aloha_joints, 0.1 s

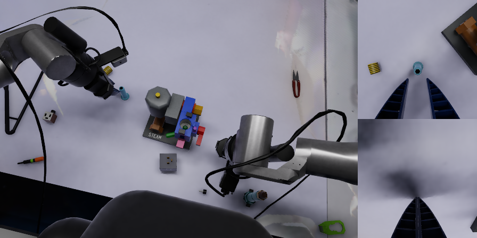R joints -89 -60 93 -122 113 -68 9, 340 -144 18, 17 -3 -99, 16 99 0, 0. L joints -76 82 -76 -96 98 56 101, 453 268 87, 25 -23 -94, -67 -74 0, 33. Camera 127 -17 776, 36 8 -93, 22 -98 0
[-1.330, 1.425, -1.324, -1.680, 1.703, 0.979, 1.761, 0.32, -1.547, -1.041, 1.627, -2.127, 1.972, -1.179, 0.163, 0.00]

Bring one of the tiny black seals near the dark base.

[-1.330, 1.425, -1.324, -1.680, 1.703, 0.979, 1.761, 0.33, -1.601, -1.081, 1.586, -2.129, 1.869, -1.200, 0.117, 0.00]
